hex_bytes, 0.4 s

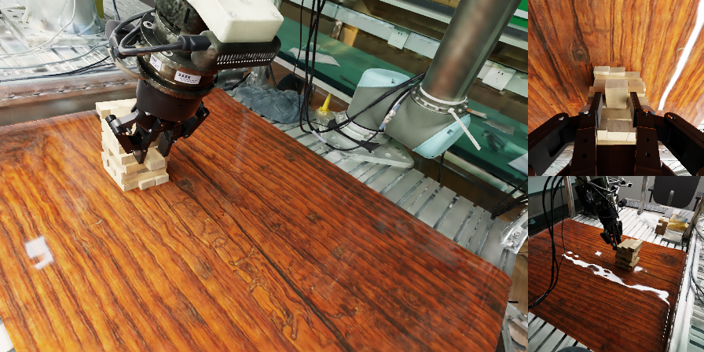R -112 288 388, -26 93 27, -72 0 -70, 36. Camera 371, 13 60 79, 98 -21 0

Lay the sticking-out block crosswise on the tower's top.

8097FD8068017FF7F39BC
